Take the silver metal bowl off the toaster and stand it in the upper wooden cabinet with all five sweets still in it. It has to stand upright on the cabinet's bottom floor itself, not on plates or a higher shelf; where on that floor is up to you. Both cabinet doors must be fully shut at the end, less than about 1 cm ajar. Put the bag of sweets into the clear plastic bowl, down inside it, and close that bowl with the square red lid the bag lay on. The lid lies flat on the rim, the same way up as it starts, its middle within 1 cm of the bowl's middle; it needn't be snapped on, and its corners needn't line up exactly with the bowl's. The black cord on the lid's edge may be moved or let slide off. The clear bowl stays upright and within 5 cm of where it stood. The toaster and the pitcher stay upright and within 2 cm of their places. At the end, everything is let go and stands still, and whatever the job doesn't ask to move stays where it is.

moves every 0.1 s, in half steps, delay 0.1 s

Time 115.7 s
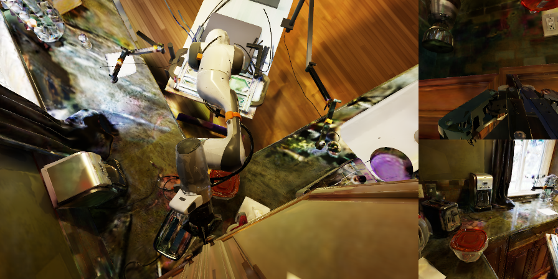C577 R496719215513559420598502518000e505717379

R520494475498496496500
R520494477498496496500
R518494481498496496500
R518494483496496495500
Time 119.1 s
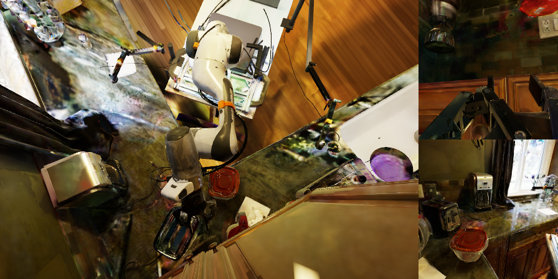C577 R490720226517557420598500520055e502711390

R471528568500502500531
R472526563500502500522
R473526559500502500514
R473524554501502503505
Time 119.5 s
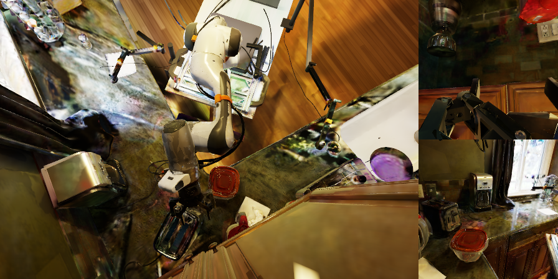C577 R488722231517557420598499520085e502709396

R474522550
R475520548
R476520546
R474518545
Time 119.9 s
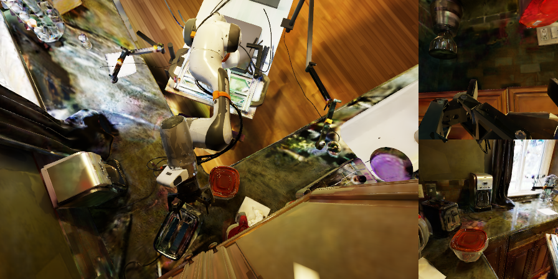C577 R486723234517557420598500521085e501708399

R478516540
R481514535
R483514529
R484512528
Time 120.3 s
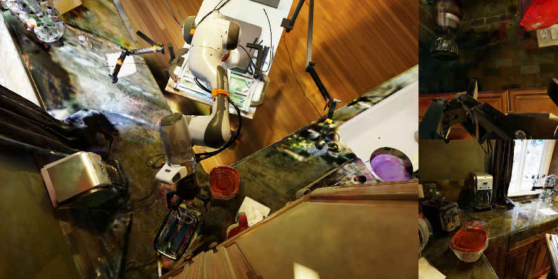C577 R485724236517557420598500521085e501708401

R486514524
R491516520
R495514511
R498512503
